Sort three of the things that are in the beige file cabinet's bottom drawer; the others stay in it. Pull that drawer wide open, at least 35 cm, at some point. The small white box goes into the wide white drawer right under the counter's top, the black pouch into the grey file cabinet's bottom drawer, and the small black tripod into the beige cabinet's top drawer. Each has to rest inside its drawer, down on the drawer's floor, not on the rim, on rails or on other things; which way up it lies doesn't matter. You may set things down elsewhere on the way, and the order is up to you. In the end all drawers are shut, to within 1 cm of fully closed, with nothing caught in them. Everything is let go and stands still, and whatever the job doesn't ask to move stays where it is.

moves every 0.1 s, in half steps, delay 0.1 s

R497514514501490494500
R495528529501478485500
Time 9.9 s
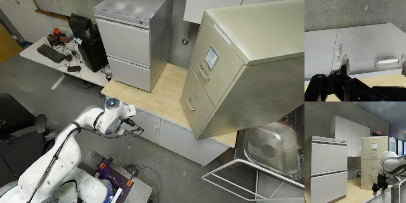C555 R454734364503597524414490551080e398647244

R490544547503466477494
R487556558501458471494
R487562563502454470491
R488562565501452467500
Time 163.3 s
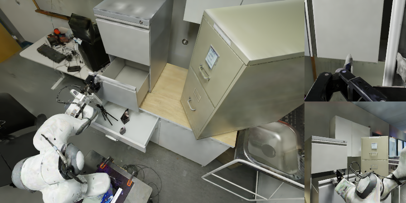C555 R408687434539481590508598518068e408643274

R489512486496496503500
R490510488
R493510492
R495508497
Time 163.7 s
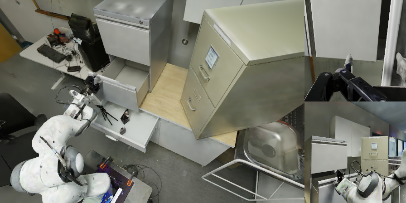C555 R407687432538483591507599516068e408643272

R497508501
R498506504
R499506506
R499504506
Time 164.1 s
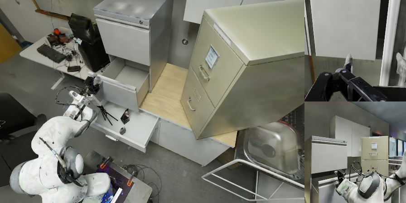C555 R407688432538483591507599515068e409643271

R499504506
R499504506
R499504506
R499504506
R499502506
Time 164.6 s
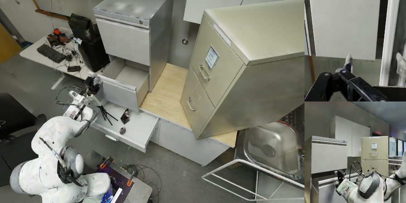C555 R407688432538483591506599516068e409643272

R499500506
R500498504
R501496503
R501496503
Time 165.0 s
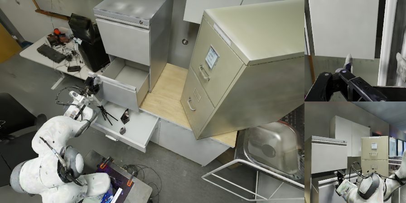C555 R406689432537483591506599516068e408643272

R501496503
R495496487
R488496470
R480496450
R476496430
R495516424497512514500
R512536426494520526500
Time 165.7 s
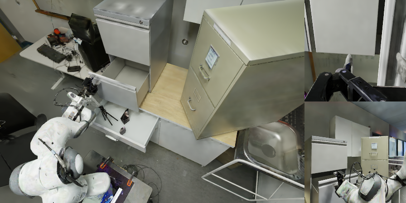C555 R403689429536484592505599516068e408643270

R528552438492526534500
R535560451492528539500
R538564459493530541500
R538568463494530544500
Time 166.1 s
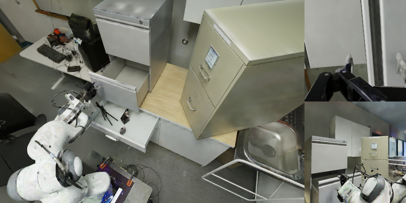C555 R406696423548495588489599512068e409643268

R534572468494530544500
R531572473494530544500
R529572477492530543500
R529570481492532543500
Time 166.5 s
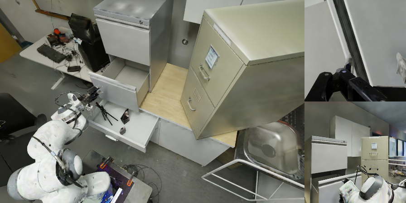C555 R411706419559510580468594512068e408643269

R529572483491532545500
R526572484493530546500
R523574485493530546500
R520576486492528547500
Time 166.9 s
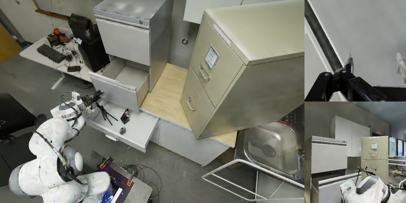C555 R416716416567526570451586516068e408643272

R518576486492528547500
R516576486492528547500
R516576486492530547500
R514576485492530547500
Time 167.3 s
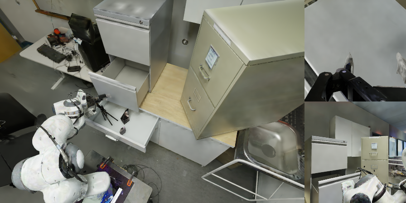C555 R420727413569543558436573522068e408643275

R514576485492530547500
R516576486494530548500
R516576486495530547500
R516574486495530547500
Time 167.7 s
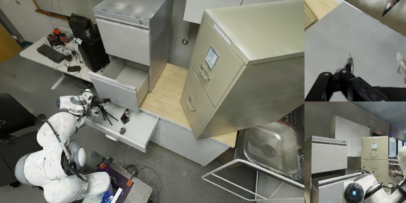C555 R422738410565560546425558531068e409644279

R514574485495530547500
R513574487495532547500
R513574487495532547500
R511574487495530547500
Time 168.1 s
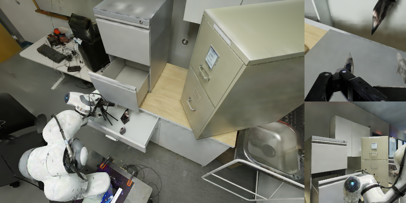C555 R425749407557575535419541542068e410644282

R511576487498530546500
R511574487496530545500
R512576486496528545500
R511576483496528545500
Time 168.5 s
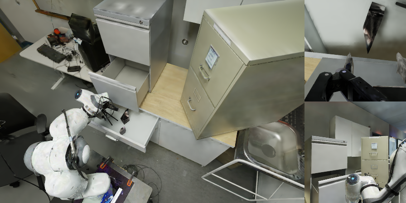C555 R427760405544586525421524556068e411645286

R506554487498518532500
R504550487499516529500
R501544485498514526500
R499542484498514526500
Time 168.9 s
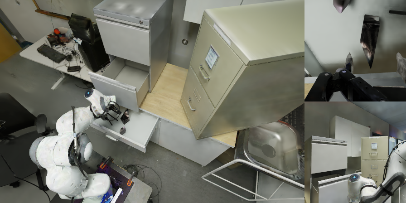C555 R430768404533593519426512566068e412646291

R501536485500510522500
R500532487501508521500
R500528487501506516500
R497524487501506516500
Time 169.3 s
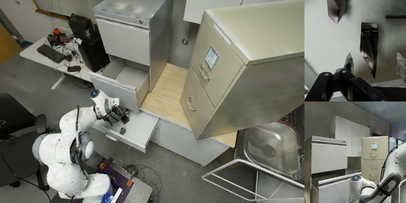C555 R430774403525595517431506572068e412647293

R497522487500504513500
R497520487500504513500
R499520488500504513500
R498514490501502512500
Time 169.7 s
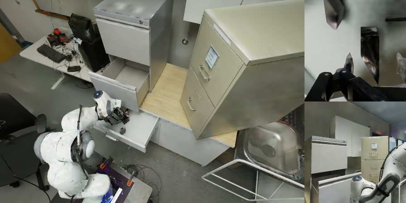C555 R430777402521596515434503575068e413648295

R499508493502500510500
R497504492501498507500
R496502494502496505500
R496502494502496505500
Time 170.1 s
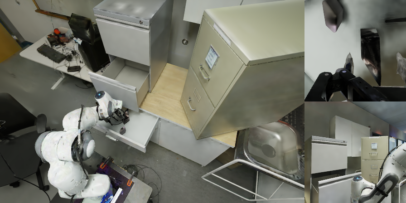C555 R431778402519597515435501576068e413648295

R495502493502496505500
R497500492
R497498492
R496496494
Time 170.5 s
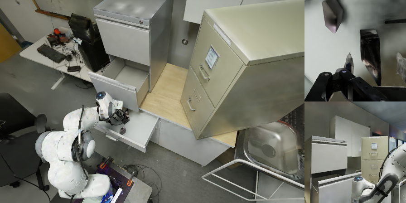C555 R431779402518597515434500575068e413648295

R496494496
R495494497
R497494496
R499494497
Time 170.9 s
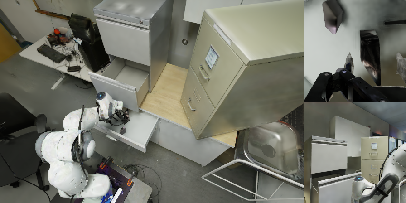C555 R430779401517597516434499575068e413648295

hold
hold
hold
hold
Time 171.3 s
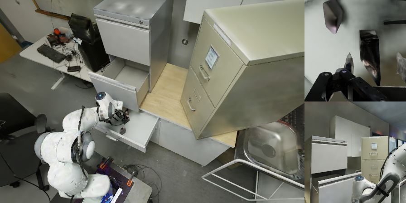C555 R430778401517597516434499575068e413648295

hold
R504528506498496499500
R508556511498494499500
R513584520498490499500
R515602528500488500500
R513590529500490500500
R511582528500492500500
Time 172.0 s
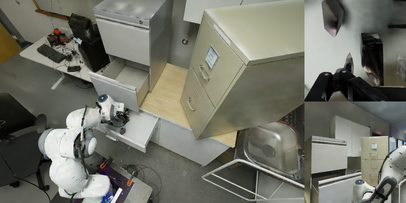C555 R431786401516597516431499572068e414650300

R510568529501492498500
R507548530
R509546531
R509542531
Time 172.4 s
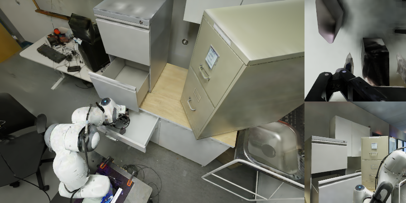C555 R432795402515597517429499570068e414653307

R510542529
R509534527
R509532527
R507530526
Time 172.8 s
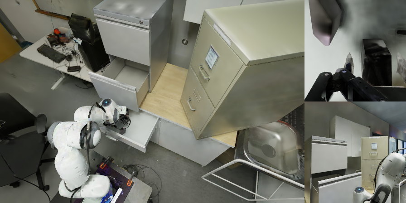C555 R433799403515597517429499570068e414655310

R507530526
R508532524
R510534525
R508530524
